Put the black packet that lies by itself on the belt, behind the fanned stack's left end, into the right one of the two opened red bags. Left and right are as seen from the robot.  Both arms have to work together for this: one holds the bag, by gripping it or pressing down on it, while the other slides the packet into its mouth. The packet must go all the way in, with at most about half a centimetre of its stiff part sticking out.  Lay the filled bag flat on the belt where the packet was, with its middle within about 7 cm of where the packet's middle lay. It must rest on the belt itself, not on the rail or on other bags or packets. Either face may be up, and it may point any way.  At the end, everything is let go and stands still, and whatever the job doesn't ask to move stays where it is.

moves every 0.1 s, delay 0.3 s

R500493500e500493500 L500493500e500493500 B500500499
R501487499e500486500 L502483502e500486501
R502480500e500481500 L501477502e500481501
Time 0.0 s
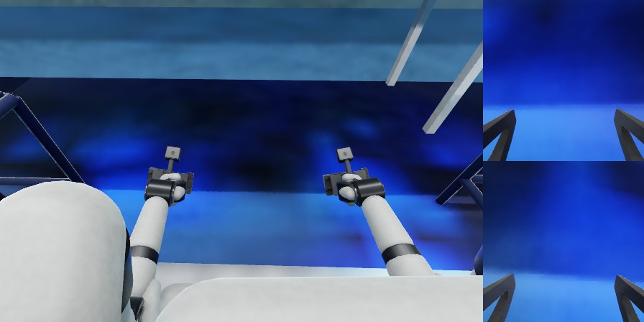C546 R585659381514568572597477504089e576603266 L441658380485566573598521501089e456603263

R501479500e499479500 L501476503e501479501
R502480499e499477500 L502476502e501476501
R501479499e500477500 L502476502e500477501
R501479499e500478500 L501476502e500477501
R502478500e500478500 L501476502e500478501
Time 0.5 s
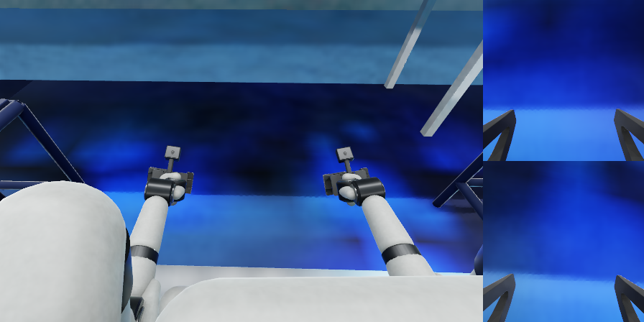C546 R585659381514568572597477504089e576603266 L441657380485566573598521501089e455603263

R502478500e500478500 L501476502e500478501
R501479500e500478500 L502476503e500478501
R501479500e499478500 L502476503e500478501
R502478500e499478500 L502476502e500478501
R502479500e500478500 L501475502e500478501
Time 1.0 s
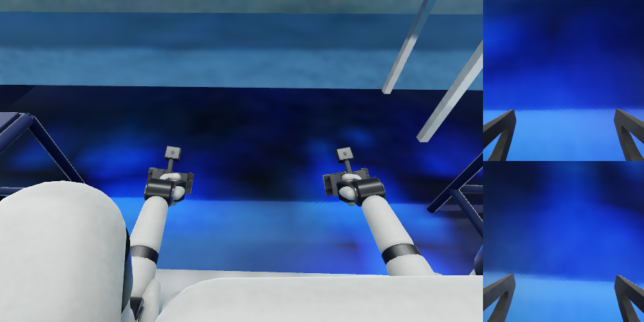C546 R585659381514568572597477504089e576603266 L441657380485567573598521501089e455603263

R501479499e500478500 L501474503e500478501
R501479500e500478500 L502475503e501478501
R501478500e500478500 L502476503e501478501
R502478500e500478500 L501476502e500478501
R502478500e500478500 L501475502e500477501
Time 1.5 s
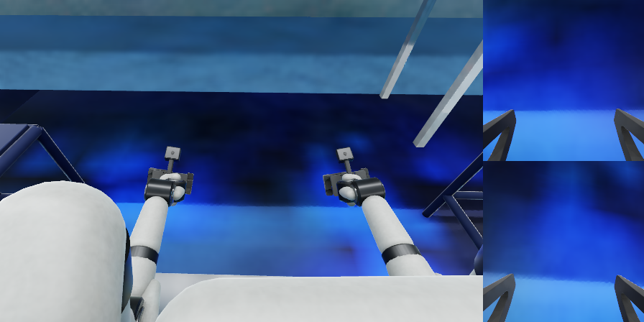C546 R585659381514568572597477504089e576603266 L441658379485567573598521501089e455603263

R501478500e500478500 L502475503e500477501
R501478500e500478500 L502475503e500478501
R502478500e500478500 L501475503e500478501
R502478500e500478500 L501475503e500478501
R501478500e499478500 L502475503e500478501
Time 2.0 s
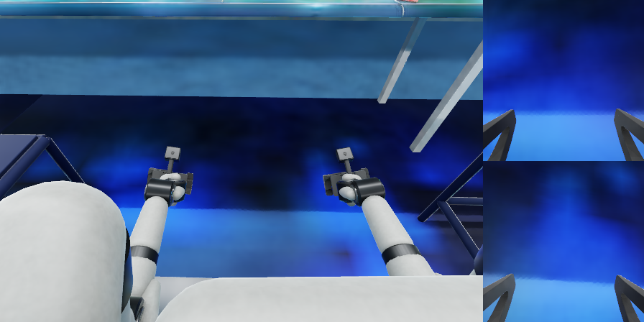C546 R585659381514568572597477504089e576603266 L441658379485567573598521501089e455603263

R501478500e499478500 L502475502e500478501
R501479500e500478500 L502475502e500478501
R501479500e500478500 L502475503e500478501
R501478500e500478500 L501476503e500478501
R502478500e500478500 L501475502e500478501
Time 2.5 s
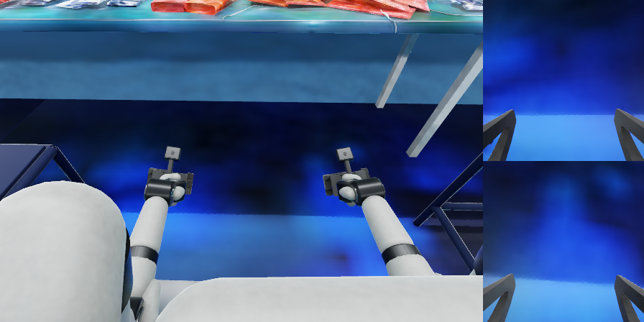C546 R585659381514568572597477504089e576603266 L441658379485567573598521501089e455603263

R502478500e500478500 L502475502e500477501
R501478500e500478500 L502475503e501477501
R501478500e500478500 L501475503e501478501
R502478500e500478500 L502475503e500478501
R502478500e500478500 L502475502e500478501
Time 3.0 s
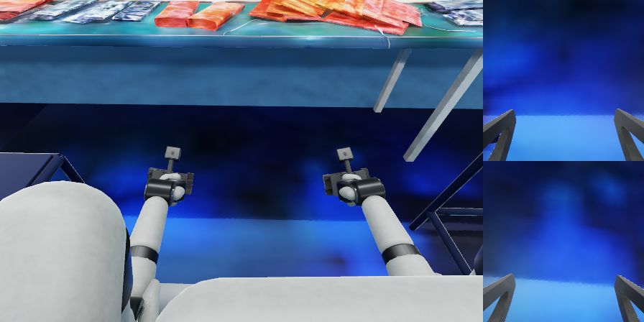C546 R585659381514568572597477504089e576603266 L441658379485567573598521501089e455603263

R501478500e500478500 L501475503e500478501
R501478500e500478500 L501475503e500478501
R501478500e499478500 L502475503e500478501
R501478500e499478500 L502475502e500477501
R501479500e500478500 L502475502e500477501
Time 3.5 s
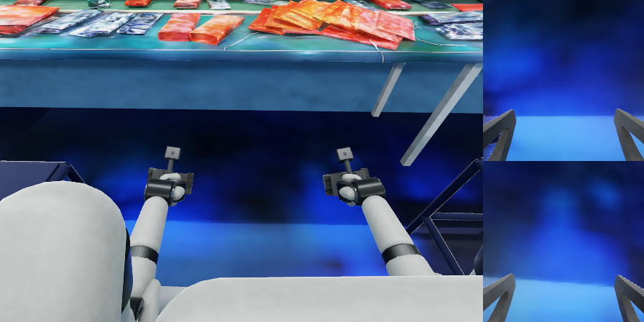C546 R585659381514568572597477504089e576603266 L441658379485567573598521501089e455603263

R502479499e500478500 L501475503e500478501
R502478500e500478500 L501475503e501478501
R502478500e500478500 L502475503e500478501
R502478500e500478500 L502475502e500478501
R501478500e500478500 L501475503e500478501
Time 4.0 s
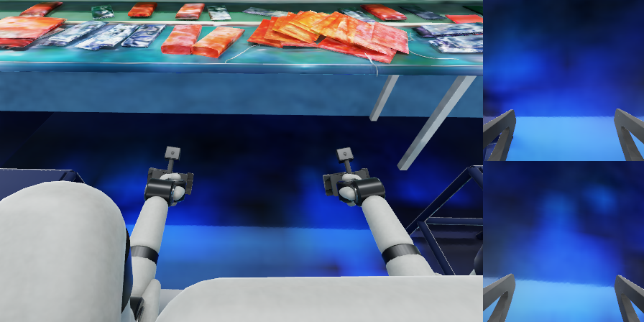C546 R585659381514568572597477504089e576603266 L441658379485567573598521501089e455603263

R501478500e500478500 L501475503e500478501
R501478500e500478500 L502475503e500478501
R501479500e499478500 L502475502e500478501
R502478500e499478500 L502475503e500478501
R501478500e500478500 L502475503e500478501
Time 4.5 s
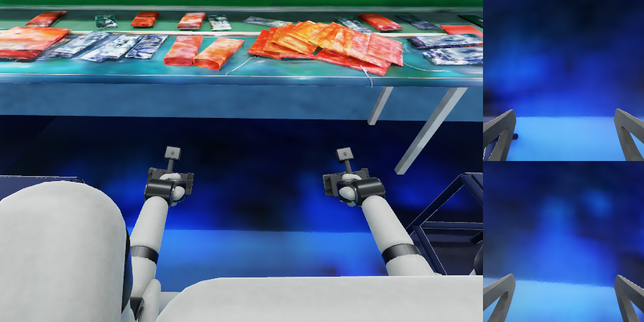C546 R585659381514568572597477504089e576603266 L441658379485567573598521501089e455603263

R501479500e500478500 L502475503e500478501
R502479500e500478500 L501475502e500478501
R502478500e500478500 L501475502e500478501
R501478500e500478500 L502475503e501477501
R501478500e500478500 L502476502e501477501
